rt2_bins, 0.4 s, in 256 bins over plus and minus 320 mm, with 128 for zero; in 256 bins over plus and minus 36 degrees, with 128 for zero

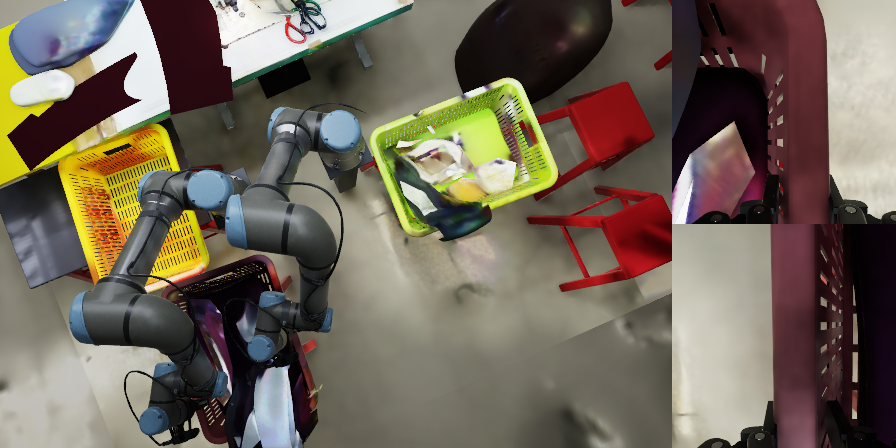R -492 216 627, -9 -12 -99, 8 99 -13, 34. L -605 622 625, -25 1 -97, 8 100 0, 30. Camera -306 -86 2086, 6 0 -100, -41 -91 -3

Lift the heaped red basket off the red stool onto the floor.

0 128 128 136 128 128 128 255 128 128 136 128 128 128 255
